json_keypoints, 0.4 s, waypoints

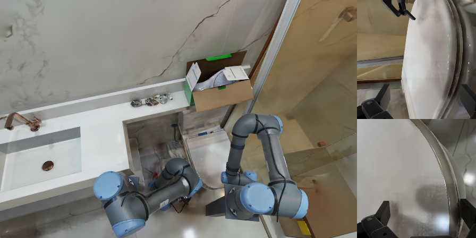R 218 -390 -479, 54 19 -82, -64 -54 -55, 87. L 174 -115 -408, 62 -72 -30, -25 18 -95, 87. Camera -113 24 1046, 48 2 -88, 8 -100 2
{"right": {"points": [152.9, -412.3, -381.0, 252.4, -361.2, -449.9, 184.0, -419.1, -508.5]}, "left": {"points": [99.1, -27.9, -371.7, 160.2, -105.0, -458.9, 187.2, -124.3, -356.7]}}

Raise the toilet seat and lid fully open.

{"right": {"points": [155.2, -410.1, -378.4, 254.9, -360.7, -448.2, 186.2, -419.2, -505.8]}, "left": {"points": [98.9, -27.9, -371.8, 159.9, -105.0, -459.0, 187.0, -124.3, -356.7]}}
